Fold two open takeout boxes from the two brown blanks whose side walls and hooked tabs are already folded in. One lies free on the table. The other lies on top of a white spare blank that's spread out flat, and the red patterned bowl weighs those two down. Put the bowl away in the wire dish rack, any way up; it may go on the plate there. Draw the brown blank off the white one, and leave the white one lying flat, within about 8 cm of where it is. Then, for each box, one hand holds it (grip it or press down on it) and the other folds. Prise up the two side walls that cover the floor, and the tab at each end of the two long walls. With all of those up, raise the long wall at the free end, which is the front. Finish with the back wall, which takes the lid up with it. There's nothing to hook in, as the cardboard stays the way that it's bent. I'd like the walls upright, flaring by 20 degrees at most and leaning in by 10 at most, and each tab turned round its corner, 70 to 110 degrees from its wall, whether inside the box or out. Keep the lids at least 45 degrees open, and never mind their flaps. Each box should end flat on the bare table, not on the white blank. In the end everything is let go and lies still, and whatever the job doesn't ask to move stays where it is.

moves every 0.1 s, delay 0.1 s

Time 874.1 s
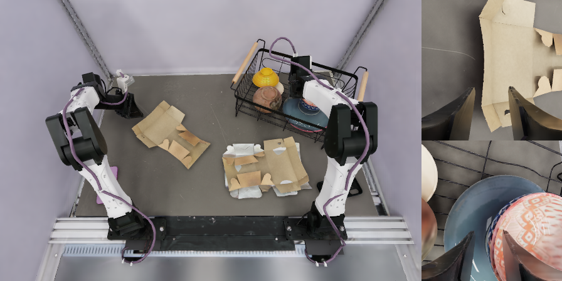C561 R584686409536568563593474475033 L416688391563565544574469440040

R500502497 L514533495492501492500
R499492497 L518536496494501493494
R497480498 L519538499496500494494
R496470498 L519535501497500494495
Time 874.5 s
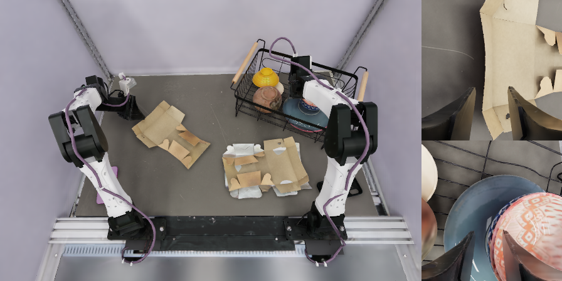C561 R584686409536569563593473476033 L417694390564565541573465442037

R495458501 L517530502497500495500
R496447502 L510522503498500496500
R498443499 L506517502498499496500
R498440496 L504516499497500496500
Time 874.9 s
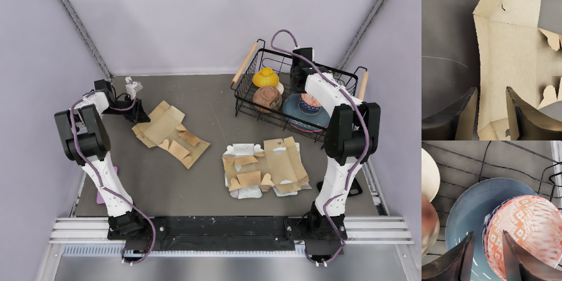C561 R584678410536569562593473476033 L421699391565564541572464441035

R498452494 L504515498496500495500
R491458484 L504514497496500495500
R483464475 L504514497496500495500
R477460470 L504512497496500496500
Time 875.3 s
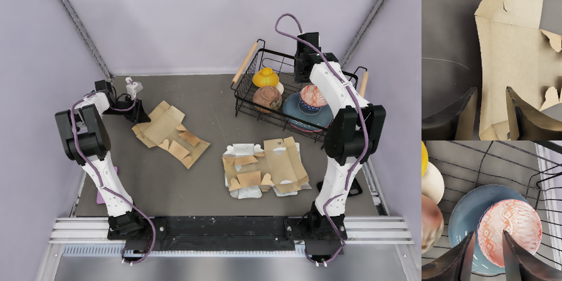C561 R583667410536569562593473476033 L421700391565564540572463441035

R469457466501499502500 L503507498498500497500
R466457463503497505500 L502501499
R466464459503496506500 L501498500
R475476465502498506500
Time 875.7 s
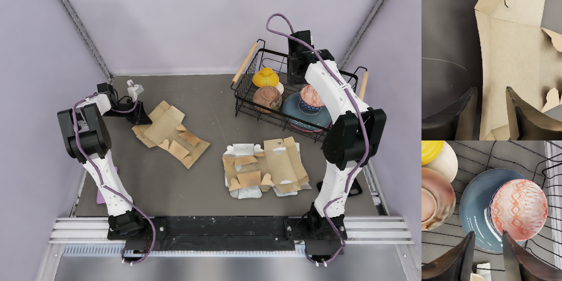C561 R574661403533572562594473481033 L422703391567563539571460442035

R473489465499496507500
R469495465497494508500
R464498460496491509500
R467493466497492509500
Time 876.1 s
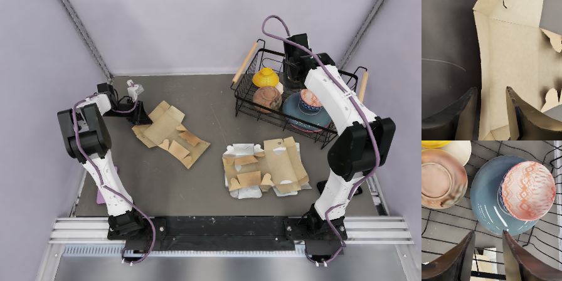C561 R567659394528573562596476485033 L422703390567563539571459442035

R466489466498492510500 L499499500500500501465
R466489466498492511500 L499499500500500500465
R462494460497491511500 L499499500500500500477
R468494464497492510500
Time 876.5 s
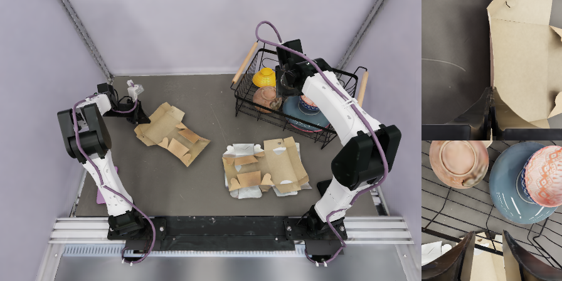C561 R558658386518576562598482494033 L422703390568563539571459442001

R466494465497492510512
R466495466497492511512
R461498462496490511508
R467498466496492510500
